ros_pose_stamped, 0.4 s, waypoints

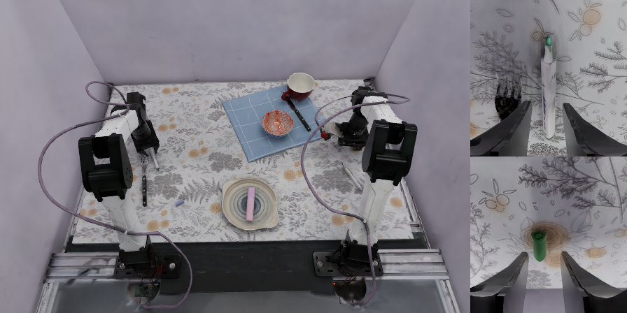R 418 -413 29, 1 -1 -100, 100 1 1, 27. L 401 345 39, 24 11 -96, 39 -92 -1, 27. Camera -179 13 943, 52 2 -86, -1 -100 -3
right_pose: {position: {x: 0.4179, y: -0.4132, z: 0.0287}, orientation: {x: 0.704, y: 0.710, z: 0.002, w: 0.007}}
right_gripper: {position: 0.0265}
left_pose: {position: {x: 0.4007, y: 0.3446, z: 0.0385}, orientation: {x: -0.972, y: -0.195, z: -0.130, w: 0.030}}
left_gripper: {position: 0.0265}

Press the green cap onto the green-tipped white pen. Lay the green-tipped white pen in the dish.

right_pose: {position: {x: 0.4135, y: -0.4140, z: 0.0134}, orientation: {x: 0.699, y: 0.715, z: -0.003, w: -0.001}}
right_gripper: {position: 0.0261}
left_pose: {position: {x: 0.4018, y: 0.3447, z: 0.0172}, orientation: {x: -0.972, y: -0.195, z: -0.126, w: 0.027}}
left_gripper: {position: 0.0258}
